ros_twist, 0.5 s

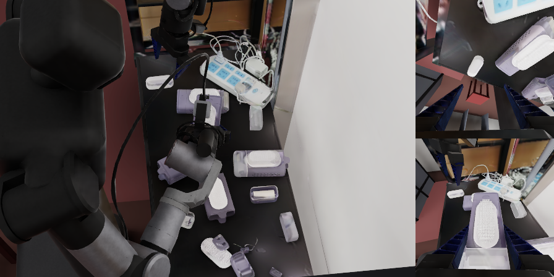R 316 152 111, 21 80 -57, 97 -26 0, 75. L 234 380 110, -19 -11 -98, 49 -87 0, 98. Camera 196 -628 1325, 8 52 -85, 99 -16 0

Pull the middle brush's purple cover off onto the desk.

right_twist: {linear: {x: 0.000, y: 0.000, z: 0.000}, angular: {x: 0.00, y: 0.00, z: 0.00}}
right_gripper: {position: 0.035}
left_twist: {linear: {x: 0.090, y: -0.080, z: 0.024}, angular: {x: 0.01, y: -0.01, z: 0.68}}
left_gripper: {position: 0.098}
